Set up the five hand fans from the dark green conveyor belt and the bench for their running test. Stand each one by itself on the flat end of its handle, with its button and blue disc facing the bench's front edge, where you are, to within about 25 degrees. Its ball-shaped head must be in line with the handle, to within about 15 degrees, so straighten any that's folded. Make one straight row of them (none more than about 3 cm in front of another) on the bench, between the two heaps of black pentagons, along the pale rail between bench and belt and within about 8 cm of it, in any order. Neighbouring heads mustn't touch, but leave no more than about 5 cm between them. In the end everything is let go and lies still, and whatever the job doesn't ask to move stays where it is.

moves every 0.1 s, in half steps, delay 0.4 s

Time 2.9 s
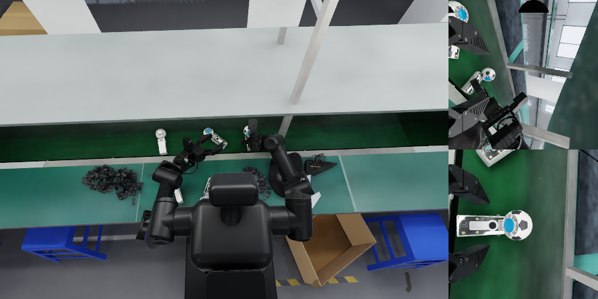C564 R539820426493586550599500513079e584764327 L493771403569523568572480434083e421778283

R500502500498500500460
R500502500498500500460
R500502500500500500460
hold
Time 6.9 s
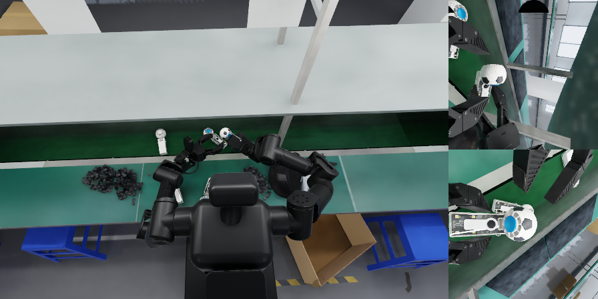C564 R514787410467568565553456573049e606743335 L495772406569523569572480434083e423779285

L515504516500500500460e495496521
L505500505500500500460e489496508
L502500500500500500460
L502500500500500500460
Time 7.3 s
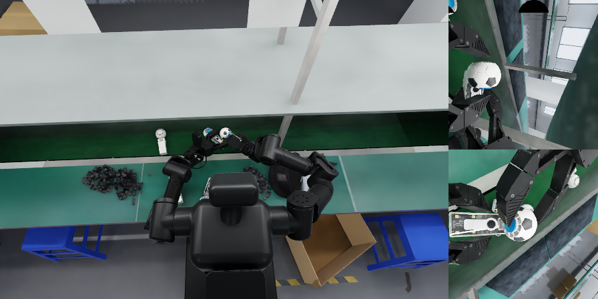C564 R514787410467568565553456573049e606743335 L504775414569523569573479435057e428780292

L502502500500500500460
hold
hold
hold
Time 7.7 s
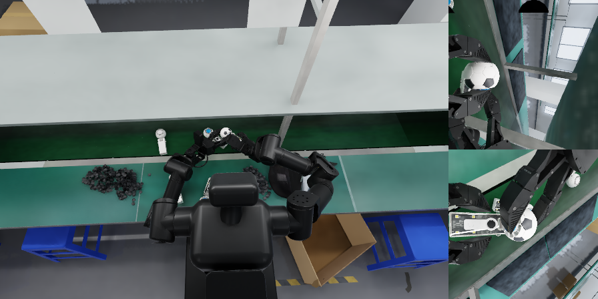C564 R515787411468568566553455572049e607743334 L504775415568523569573479435052e427780295

hold
R498504500504496510490 L498502502495504493490
R496508503509490517490 L496502503489510484490
R501510504516488520490 L497500505484514478490
R505512505518488521490 L498500502482516475490
R509516505518486523490 L500498502481518471490e489490530
R512520508518486523490 L502498502481520469490e487488533
R512524510518488523490 L504496499481520471490
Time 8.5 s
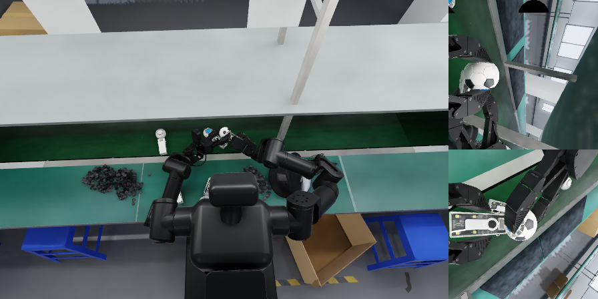C564 R513788412456560567553457573049e613742329 L502776417573521565568469434052e427779297

R512526512516488524490 L506496497481520469490
R513528514516488522490 L510494496481520469490
R513528516516490520490 L511492496483520470490
R511524516515492516490 L513490494485520472490
